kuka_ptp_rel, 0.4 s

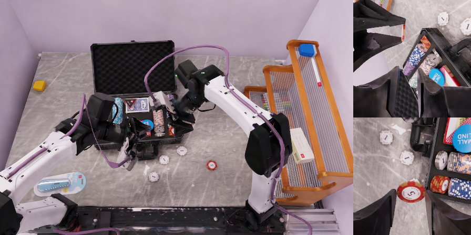R joints 33 109 98 -72 -39 -67, 267 -34 160, -26 57 -78, 96 25 -14, 38. L joints -30 69 48 -27 45 106, 238 57 191, 7 -86 -51, -40 45 -80, 24. Camera -166 1 953, 52 -5 -86, -1 -100 5

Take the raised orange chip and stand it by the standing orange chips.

R: PTP_REL {A1 -0.06, A2 -0.15, A3 -0.39, A4 0.28, A5 0.33, A6 0.65}
R: GRIP(26.0)
L: PTP_REL {A1 -5.03, A2 3.77, A3 -1.66, A4 9.25, A5 -3.17, A6 -4.39}
L: GRIP(23.7)
